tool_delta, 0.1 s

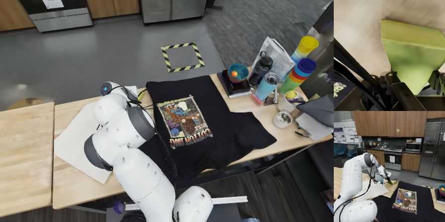R -192 1068 661, 25 89 38, -78 -4 62, 46. Camera 1092, 0 88 48, 100 0 0

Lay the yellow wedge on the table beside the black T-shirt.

R503497498500501499460
